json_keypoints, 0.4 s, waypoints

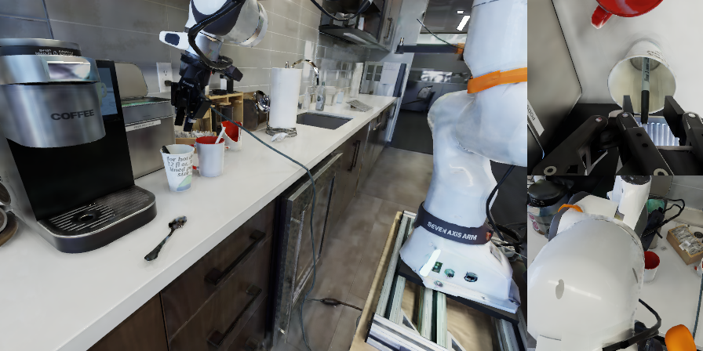R 619 196 184, 22 18 -96, -97 10 -20, 35. Camera 80 629 342, 50 -77 -41, -82 -56 6
{"arm": {"points": [592.8, 174.6, 298.7, 645.8, 193.5, 189.2, 592.1, 198.9, 178.0]}}

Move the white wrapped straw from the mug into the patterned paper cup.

{"arm": {"points": [501.4, 73.1, 306.7, 581.5, 79.3, 213.4, 532.9, 85.2, 188.3]}}
